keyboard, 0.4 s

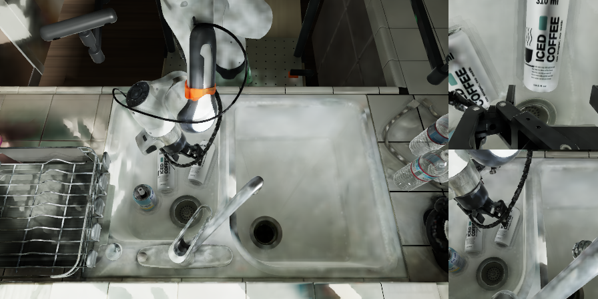R -119 922 376, 24 97 -10, 93 -26 -26, 80. Camera 839, 0 91 41, 100 0 0

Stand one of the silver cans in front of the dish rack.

> d17 f50 w6 e1 l1 x1
